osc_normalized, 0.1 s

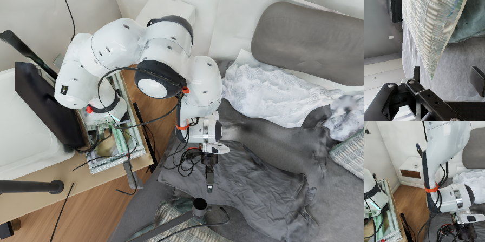R 281 -503 243, -33 -87 -36, 20 31 -93, 69. Camera 167 -456 1215, 11 28 -95, 93 -37 0

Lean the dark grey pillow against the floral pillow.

[0.023, 0.135, 0.015, -0.009, 0.001, 0.038, -0.59]
